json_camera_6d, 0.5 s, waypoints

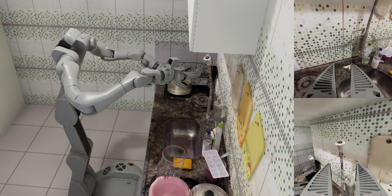R 273 -154 1676, 82 -14 56, 55 47 -69, 75. L 275 -91 2113, 82 56 -6, -41 51 -76, 46. Camera 1431, 0 -83 -56
{"right": {"position": [0.273, -0.154, 1.676], "rotation": [0.167, -0.871, -0.463, 0.553, 0.471, -0.687], "gripper": 0.075}, "left": {"position": [0.275, -0.091, 2.113], "rotation": [0.394, -0.647, -0.653, -0.406, 0.515, -0.755], "gripper": 0.046}}

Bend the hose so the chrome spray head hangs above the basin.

{"right": {"position": [0.287, -0.199, 1.663], "rotation": [0.169, -0.870, -0.463, 0.552, 0.473, -0.687], "gripper": 0.080}, "left": {"position": [0.274, -0.092, 2.109], "rotation": [0.389, -0.652, -0.650, -0.412, 0.508, -0.756], "gripper": 0.048}}
